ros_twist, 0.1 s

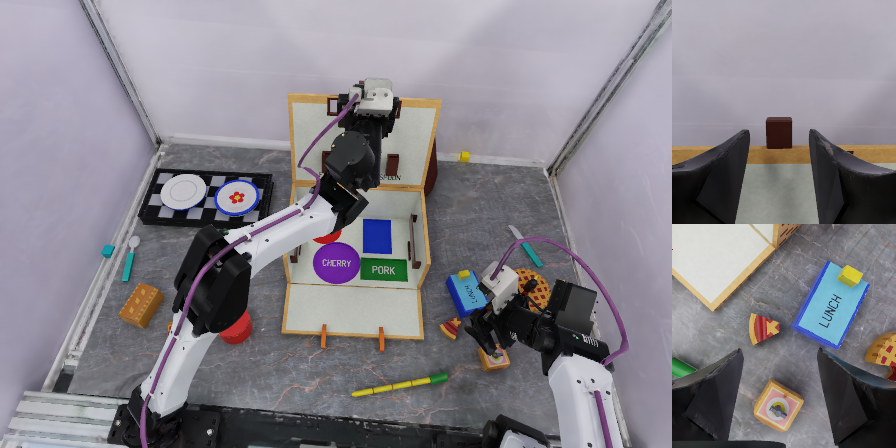R 240 -283 111, 58 52 -63, 71 -69 9, 66. L 556 -23 378, 94 3 34, 3 -100 0, 50. Camera -83 -12 884, 55 3 -83, 8 -100 2

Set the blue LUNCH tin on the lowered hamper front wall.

right_twist: {linear: {x: 0.062, y: -0.035, z: -0.031}, angular: {x: 0.21, y: -0.15, z: -0.60}}
right_gripper: {position: 0.066}
left_twist: {linear: {x: -0.001, y: -0.001, z: 0.004}, angular: {x: 0.00, y: 0.00, z: 0.00}}
left_gripper: {position: 0.050}
